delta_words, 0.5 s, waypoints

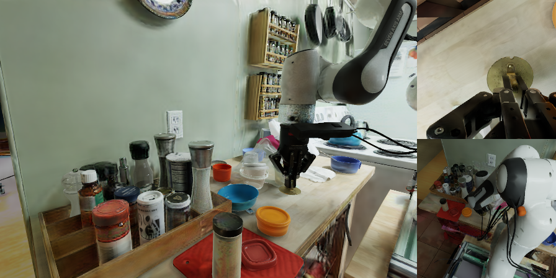R 232 229 531, 0 100 -1, -98 0 -20, 11. Camera 303, 0 19 98, 100 -1 0

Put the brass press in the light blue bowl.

R left 49 up 31 near 12 tipaway 1 ccw 29 close 10
